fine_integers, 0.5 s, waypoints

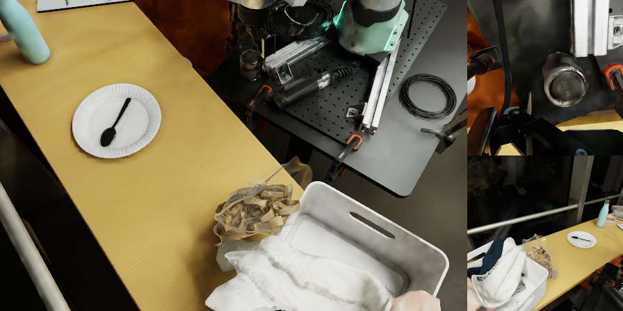R 248 -191 102, 1 0 -100, 36 93 0, 88. Camera 851 221 919, -36 -28 -89, -61 79 0
24823,-19058,10157,5673,30805,7,8780

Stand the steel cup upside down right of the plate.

24717,-19278,4953,5604,30848,11,8780
